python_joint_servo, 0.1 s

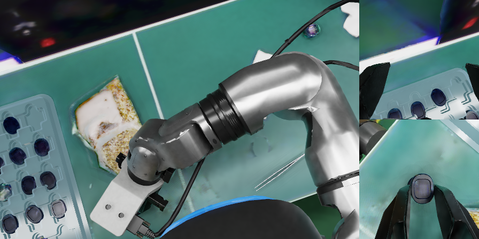R joints -97 -19 85 -11 50 39 38, 138 97 32, -33 37 -87, 76 65 -2, 23. L joints -39 60 13 4 -19 66 -46, 359 279 108, 73 -30 -61, -36 -93 3, 82. Camera 114 28 661, 20 -7 -98, -32 -95 0
right.servo_j([-1.689, -0.336, 1.481, -0.192, 0.868, 0.674, 0.655])
right.gripper.move(0.023)
left.servo_j([-0.687, 1.054, 0.223, 0.065, -0.329, 1.156, -0.809])
left.gripper.move(0.082)

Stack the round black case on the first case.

right.servo_j([-1.669, -0.317, 1.504, -0.170, 0.843, 0.660, 0.649])
right.gripper.move(0.013)
